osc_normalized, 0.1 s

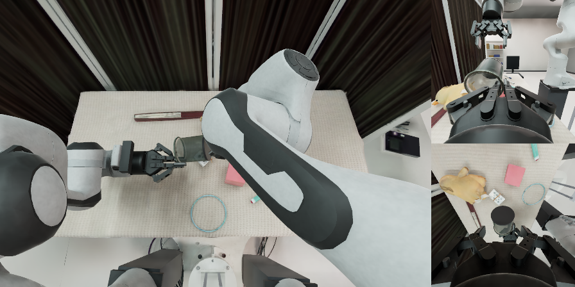R 443 30 274, -3 42 -91, -100 -8 0, 85. L 396 129 170, 8 -100 1, -100 -8 0, 6. Camera 207 16 848, 36 1 -93, 6 -100 2

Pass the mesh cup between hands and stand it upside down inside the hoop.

[0.001, 0.034, -0.033, 0.000, 0.000, 0.000, -1.00, 0.000, 0.000, 0.000, 0.000, 0.000, 0.000, 1.00]
